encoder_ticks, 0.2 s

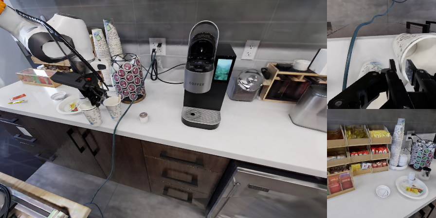R joints -26 -1 9 -142 10 139 -25, 445 -118 139, 0 11 -99, 0 99 11, 22. Camera 57 -590 495, 75 26 -61, 31 -95 -3
1750,2032,2150,431,2158,3633,1762,22

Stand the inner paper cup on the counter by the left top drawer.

1753,2036,2154,420,2159,3650,1768,22
